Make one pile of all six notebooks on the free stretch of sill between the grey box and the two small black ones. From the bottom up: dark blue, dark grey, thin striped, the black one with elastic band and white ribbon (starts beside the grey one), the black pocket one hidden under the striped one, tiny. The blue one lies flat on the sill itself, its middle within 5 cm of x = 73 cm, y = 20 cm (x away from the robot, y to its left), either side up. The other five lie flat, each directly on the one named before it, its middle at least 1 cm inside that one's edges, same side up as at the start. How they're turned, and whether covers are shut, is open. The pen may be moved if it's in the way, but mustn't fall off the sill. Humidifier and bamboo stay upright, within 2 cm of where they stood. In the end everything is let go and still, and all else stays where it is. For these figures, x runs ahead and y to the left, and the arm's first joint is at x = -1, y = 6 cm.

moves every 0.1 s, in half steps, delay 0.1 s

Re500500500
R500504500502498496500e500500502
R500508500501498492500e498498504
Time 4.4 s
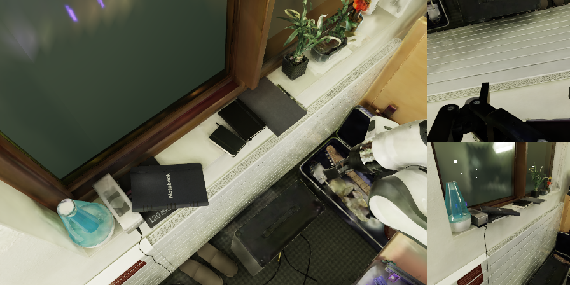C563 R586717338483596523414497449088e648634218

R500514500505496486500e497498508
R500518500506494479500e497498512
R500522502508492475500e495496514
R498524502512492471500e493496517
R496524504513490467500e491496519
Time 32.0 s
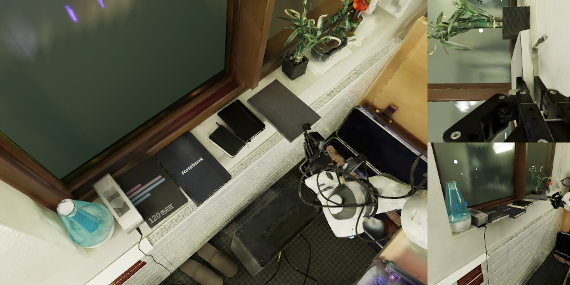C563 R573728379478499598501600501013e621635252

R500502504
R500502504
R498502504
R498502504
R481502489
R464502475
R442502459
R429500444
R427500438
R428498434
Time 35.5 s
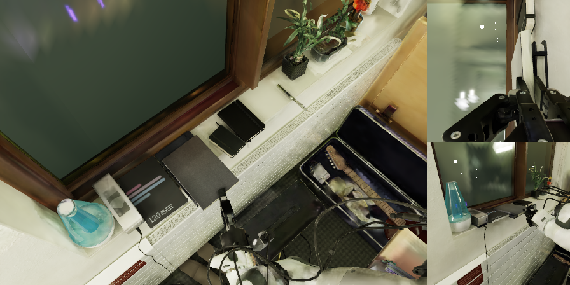C563 R504732326477498597503600503013e594642242

R492510497496502504490
R494510496
R496510498
R498508498
R500506500498500502515
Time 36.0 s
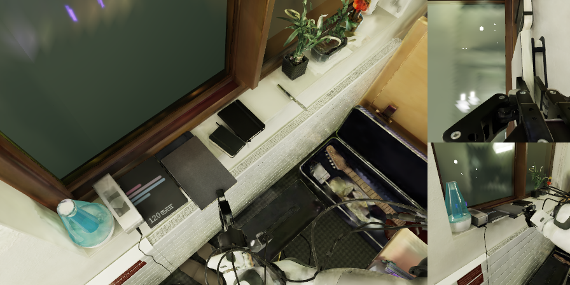C563 R503733326478498598501600502013e593642242

R500506502498500500515
R500504502498500500515
R502502502500500500508
R502504500
R502504500
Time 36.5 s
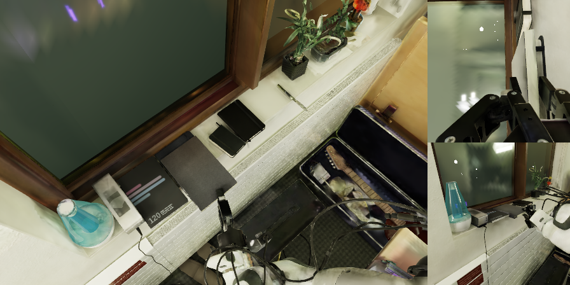C563 R503733326478498598500600502028e593643243

R502504498
hold
hold
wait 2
R515504487498498500540
R528508476498498498540
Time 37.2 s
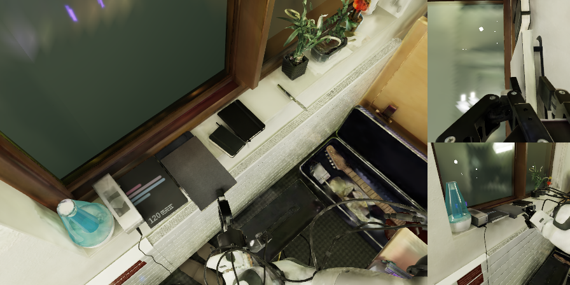C563 R503734326478499598500600501030e593643243

R536536471498498498540
R540558473498500500540
R532554479500500500540
R521556488500500500532
R511554493502500500523
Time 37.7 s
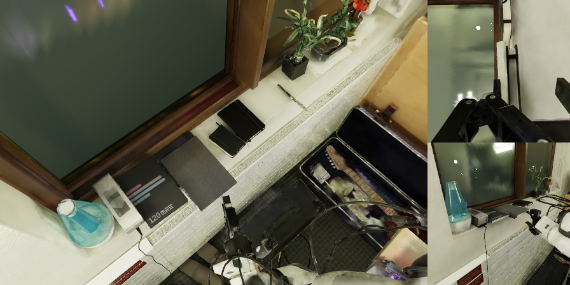C563 R508743322477501597501600499073e591644243

R506536496502500500515
R500520496502500500506
R496504496
R494496496
R494492498
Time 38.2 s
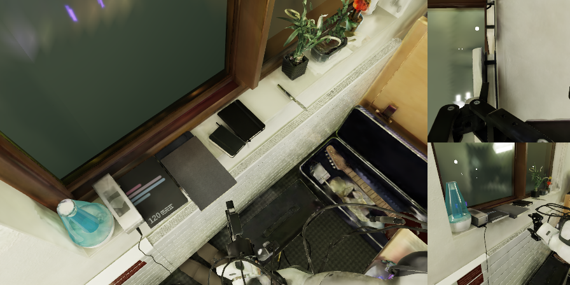C563 R510748322478501598501600499088e587646243

R494494498
R485494509
R476494522
R471494532
R469496541
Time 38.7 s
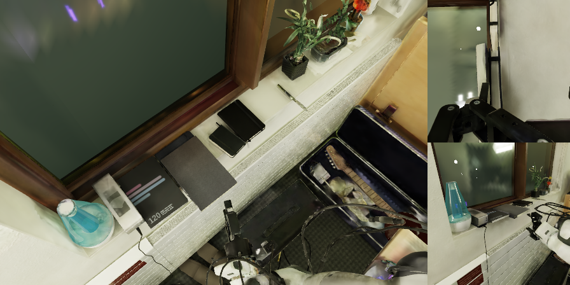C563 R507746323478500598499600500088e587647243

R475502532
R475504532500498494500
R476506530498496494500
R476506530497496492500
R478506526497496492500
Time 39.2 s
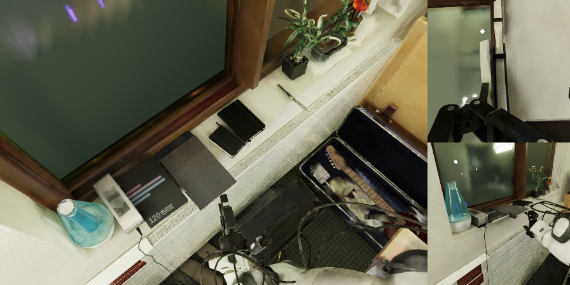C563 R504745327479498598497600502088e585648244

R478508526497496492500
R478508526497496492500
R476508528497496490500
R476508530495496490500
R480508526495496490500
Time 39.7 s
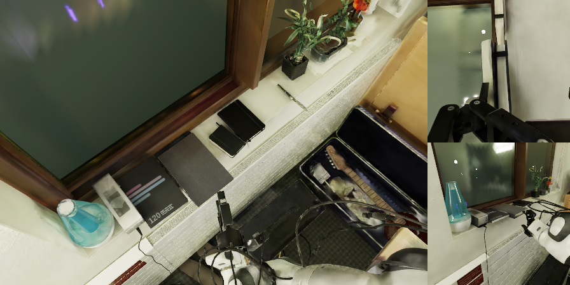C563 R503745329480497598497600502088e584649245

R484508521495496490500
R487510515497496492500
R489510513497494492500
R489510513497494492500
R491508513497496492500
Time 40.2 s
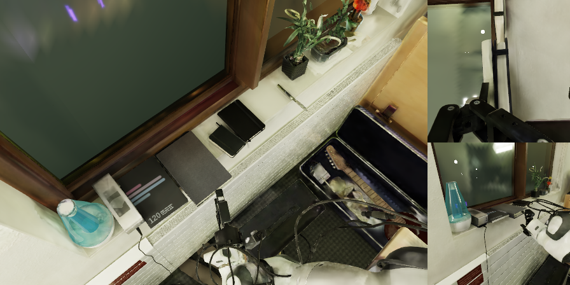C563 R501745330479498598498600502088e584650246

R493508513497496492500
R495504508498498494500
R496502504
hold
hold
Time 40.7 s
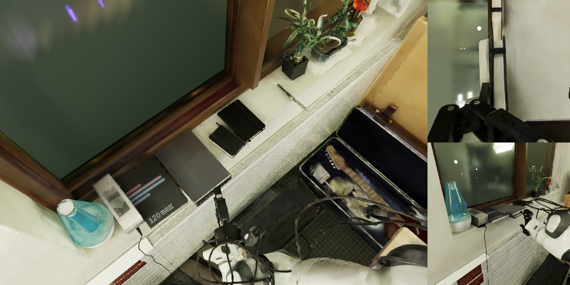C563 R500746332478500597501600500088e584650246

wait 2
R506490477
R513480457
R493472434500490500500
R477462420500482502500
R469458414500476502500
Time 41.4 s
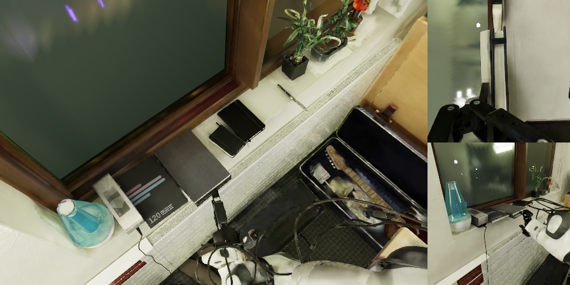C563 R498745328475500597501600500088e584649246

R457456419500470500500
R452460424500468500500
R448462428500468500500
R470470446500478500500
R468474446500478500500
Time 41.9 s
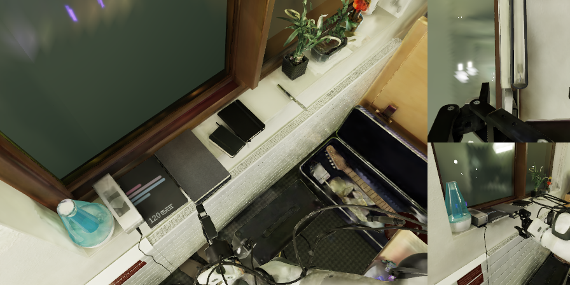C563 R485739315456500590501600501088e588646242

R468474446500478500500
R464474447500478502500
R468474450498480502500
R475478458498484502500
R477480464498486502500
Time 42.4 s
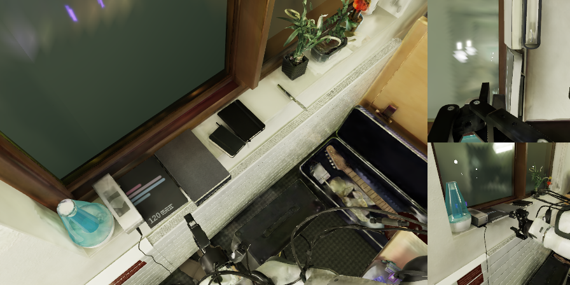C563 R478736308445500584502600501088e589645242

R481482469498488504500
R484484473498490504500
R486484475498492504500
R488486475498492504500
R488486475496492504500
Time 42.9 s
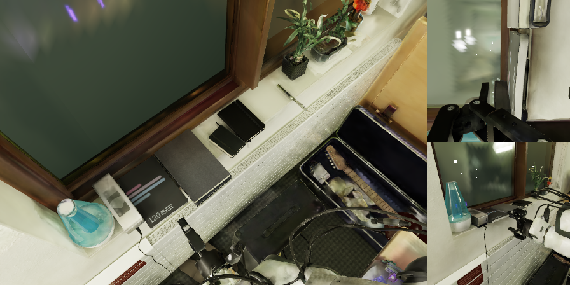C563 R474735305440500580502600502088e590644241

R488486475496492504500
R492486479496494504500
R497488482496496504500
R501488486496496504500
R503490486498498504500
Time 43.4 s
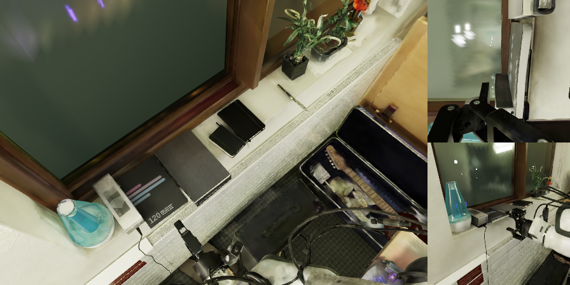C563 R472734303438500578503600502088e590644241

R503490488498498504500
R505490488496498504500
R505490490
R507494491
R508498495
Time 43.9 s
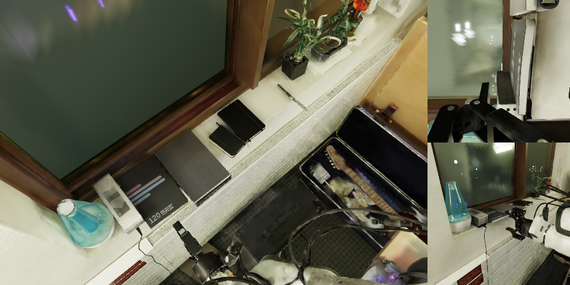C563 R471733302437500578502600501088e591644241

R508502497
R506502500
R504502500
hold
hold
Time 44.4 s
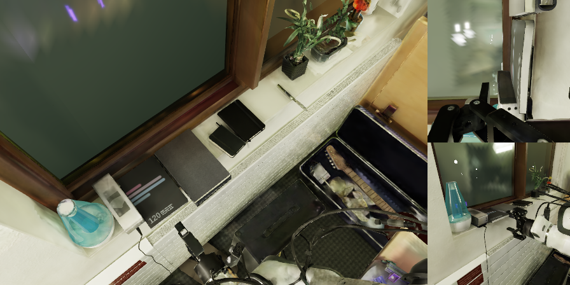C563 R472733301437501578501600500088e591643241

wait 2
R489504513
R482508526
R469512543
R459516560
R451520562
R449520560
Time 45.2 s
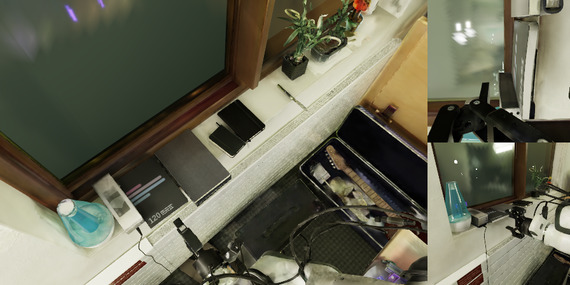C563 R470733306437500578501600501088e590644242

R457520544500502500460
R466518529500500500460
R475518518500500500460
R481516514500500500460
R483514513500500500460
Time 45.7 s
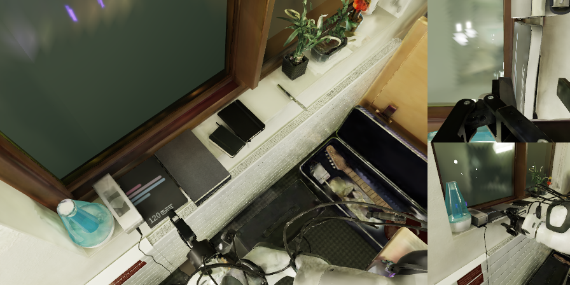C563 R467734310437499578500600501058e587647244

R485512513500500500460
R487512513500500500460
R491510509500502500460
R494506504500500500469
R496502502500500500478
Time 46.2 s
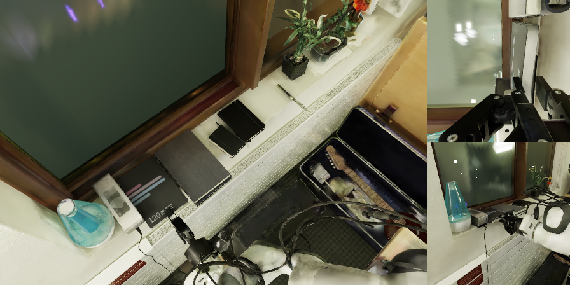C563 R465735312437499578500600501013e585648245

R500498500500500500488
R502498500500500500490
R502498500500500500490
R502498500500500500490
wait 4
R506482496
R507466493
R509448491
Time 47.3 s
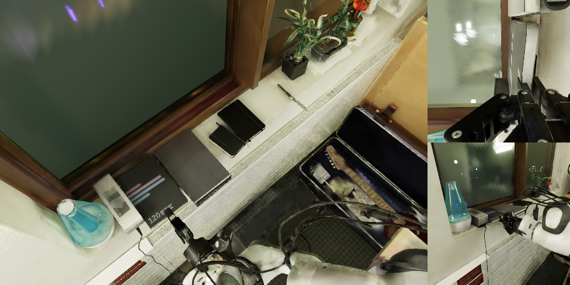C563 R464735312437500578500600501010e585648245

R513432489
R515438491
R517452493
R517468493
R517478493504504496490
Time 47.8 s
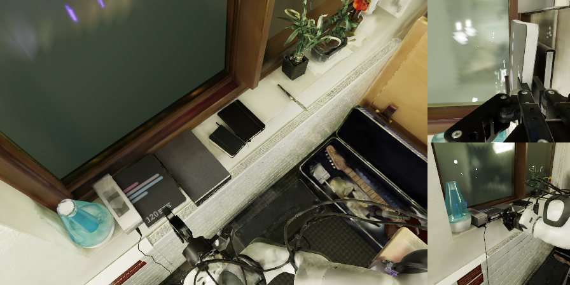C563 R464729311436500577499600500010e589646244

R516484495502504496490
R510488495
R504492494
R500496494
R498500496
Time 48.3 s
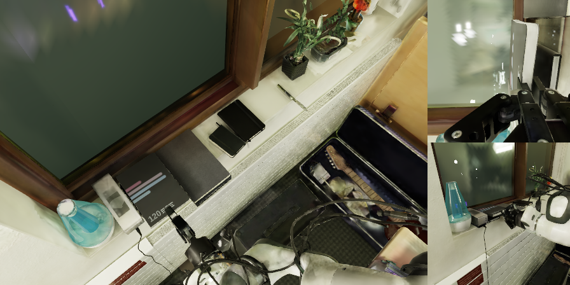C563 R466726310437500578501600500010e591644243

hold
R498502502
R498502502
R498502502
R498502502
R498502502
R498502502
R498502502
R498502502
R516500505
R537498507502500502490
R565494511
R589486515504498504490
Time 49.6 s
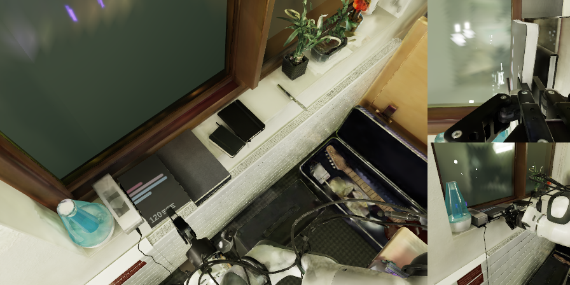C563 R468728310437501578502600500010e592643243

R595478512504496506490
R601472514505494508490
R606470516505492510490
R600472516505492510490
R595476528505492510490
